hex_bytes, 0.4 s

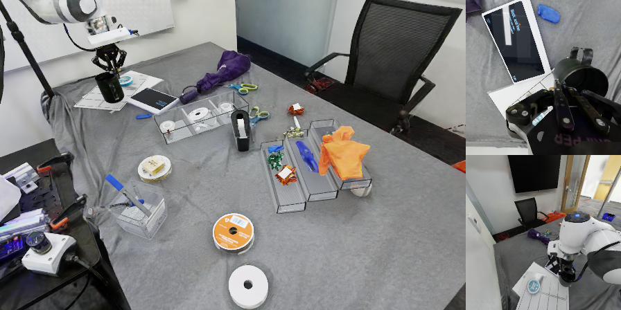R -481 482 1006, 2 100 -2, -83 1 -56, 5. Camera 613, -3 68 73, 100 5 0

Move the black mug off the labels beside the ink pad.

9DA77C8267FF7F57FFFFF
